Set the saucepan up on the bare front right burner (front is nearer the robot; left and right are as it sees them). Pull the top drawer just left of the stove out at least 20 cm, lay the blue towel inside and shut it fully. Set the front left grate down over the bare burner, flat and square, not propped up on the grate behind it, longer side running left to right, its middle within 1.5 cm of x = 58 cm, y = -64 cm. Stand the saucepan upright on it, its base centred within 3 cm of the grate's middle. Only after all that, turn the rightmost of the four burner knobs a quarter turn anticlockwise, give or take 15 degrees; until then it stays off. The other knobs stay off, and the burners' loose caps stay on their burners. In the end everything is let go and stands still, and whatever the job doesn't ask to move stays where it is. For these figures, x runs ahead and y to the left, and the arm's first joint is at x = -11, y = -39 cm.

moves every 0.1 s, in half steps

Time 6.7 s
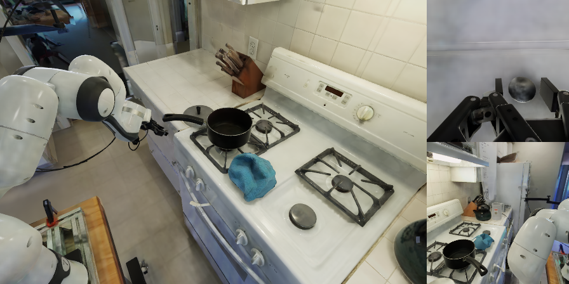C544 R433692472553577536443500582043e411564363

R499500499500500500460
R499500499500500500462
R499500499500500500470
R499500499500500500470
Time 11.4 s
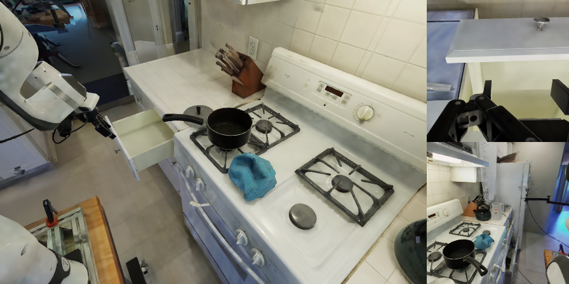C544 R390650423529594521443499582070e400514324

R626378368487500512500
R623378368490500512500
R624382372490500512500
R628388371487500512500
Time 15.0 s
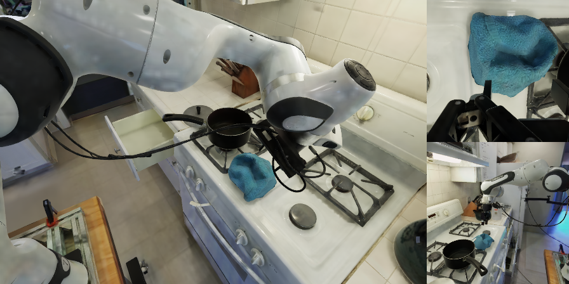C544 R541620359480594528446466577070e442525312

hold
hold
hold
hold
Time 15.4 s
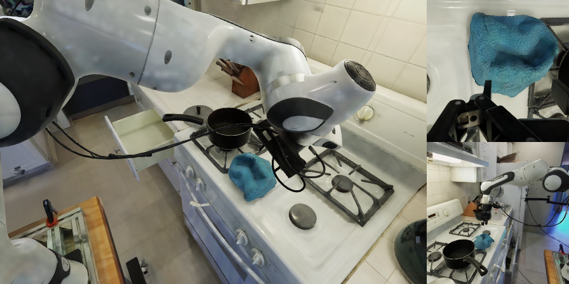C544 R541620359480594528447466577070e442525312

hold
R499512496503500503500
R496524490508500506500
R495552477518500513500
R495576466528498518500
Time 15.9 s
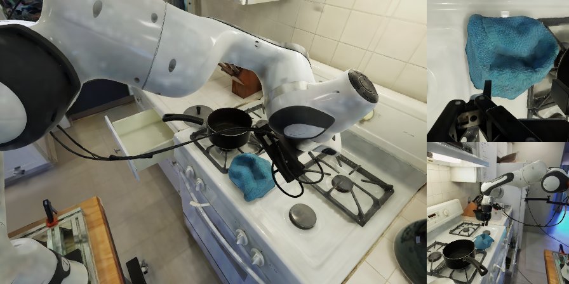C544 R540623358476592532450460577070e445527311

R496594457532496519500
R496600457533496521500
R497588470526496514500
R498574483518496508500
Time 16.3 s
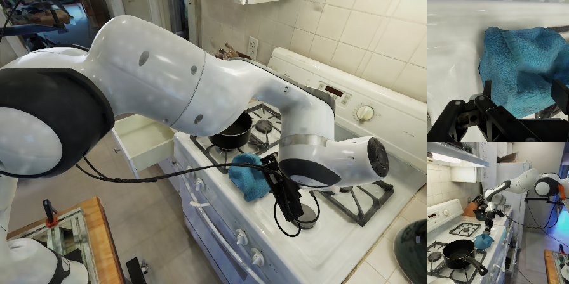C544 R539638352467583546455444570070e453533309

R502560496510496502500
R500550503504496499500
R501550504
R507554502
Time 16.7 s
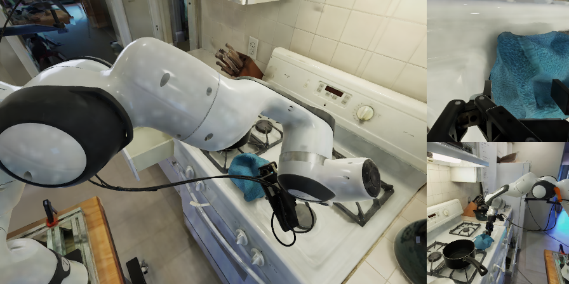C544 R538646352464580547456441568070e456537309

R510554499502498493500
R511552498502498493500
R511538495502498493500
R511522495500498494500
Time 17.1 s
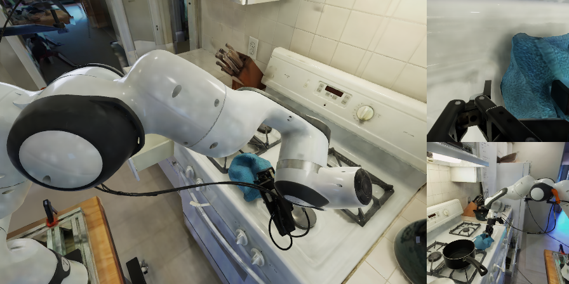C544 R538652352464580548456440567070e458540310

R513512496500498494500
R513506496502498493500
R510504496502500493500
R509506495500500494500
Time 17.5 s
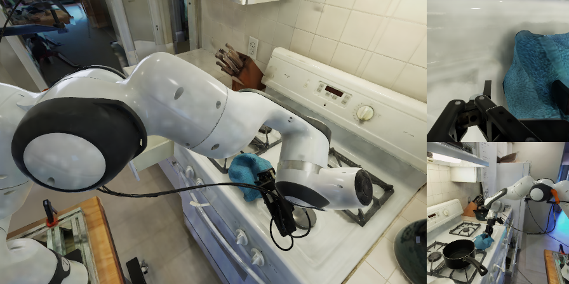C544 R539653352465580548455441567070e459540310

R507506496
R503504497
R499504499
R499502499
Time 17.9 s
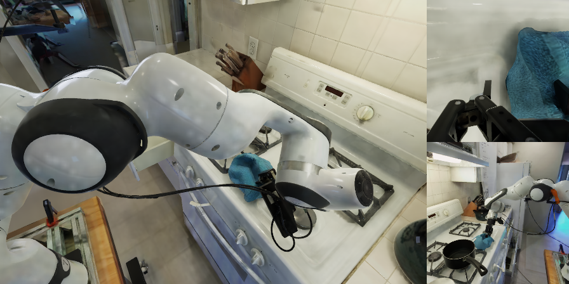C544 R540653352466581548455441567070e459540309

R496502498
R496502498
R496500498
R496500498
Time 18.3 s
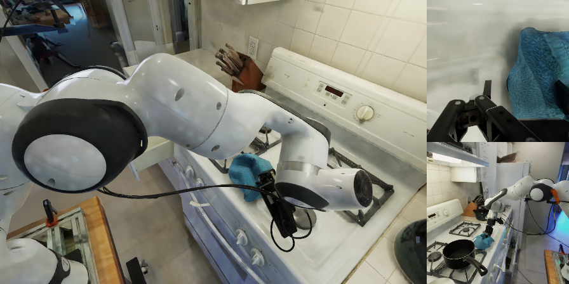C544 R540653352466581548455442567070e459540309

R496498498
R496498498
hold
hold
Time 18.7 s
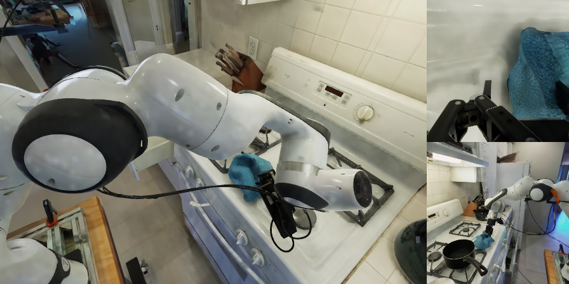C544 R540654352466581548455441567070e459540309

R497496500
R497496500
R497496500
R497496500
R497496500
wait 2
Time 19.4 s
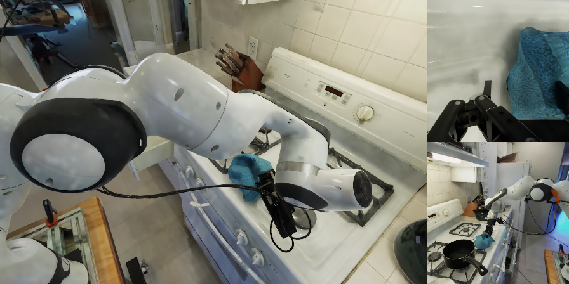C544 R539653352466581548455441567070e458540309

hold
R500500500500498500460
R500500500500498500460
R500502500500500500460
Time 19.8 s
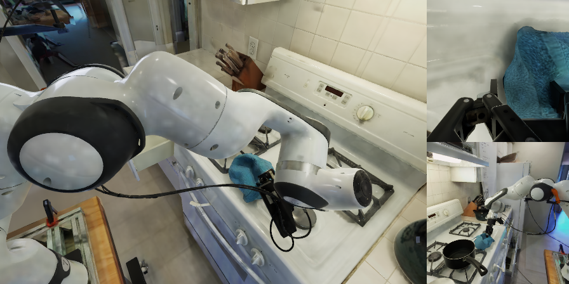C544 R539652352466581548454441567053e458540309

R501504499500500500460
R500508497499500501460
R500512494499500501461
R500512494499500501468
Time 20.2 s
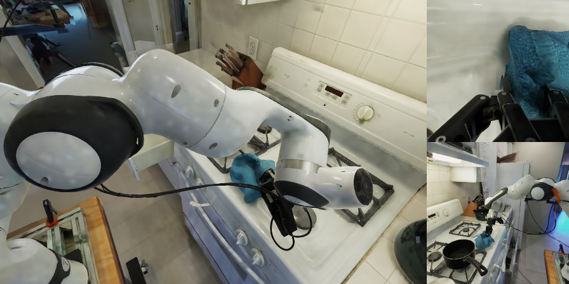C544 R539652352466581548454441567032e458539309

R499512496499500501468
R499512496499500501468
R499512496
R500512494
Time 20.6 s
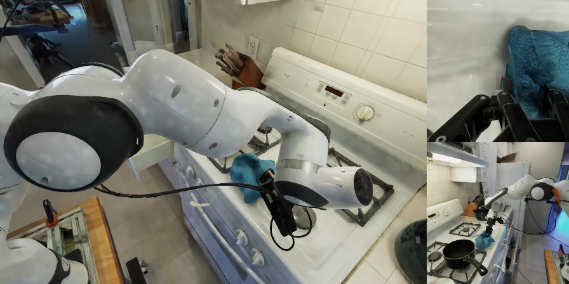C544 R539652352466581548454441567032e458539309

R500512494
R499512496
R499512496
R499512496
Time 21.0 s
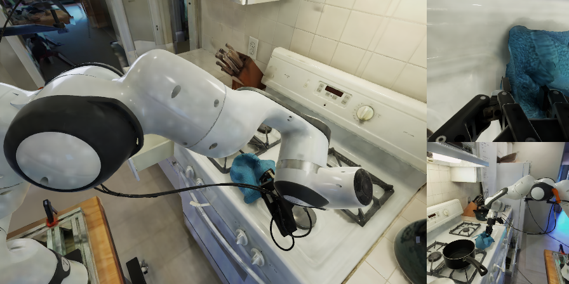C544 R539652352466581548454441567032e458539309

R499512496
R499512496
R499512496
R499512496
R499512496
R499512496
R499512496
R499512496
R499494499
R499476499
R494436503
